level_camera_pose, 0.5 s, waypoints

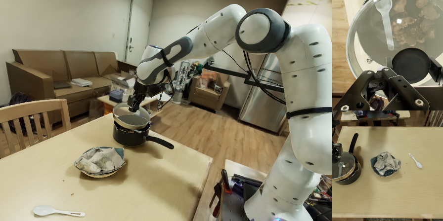R -99 387 844, -18 97 15, -43 5 -90, 56. Camera 572, 8 40 91, 98 -20 0
R475597461482597515457505410056

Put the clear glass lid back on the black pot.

R477604460487599511457504410015
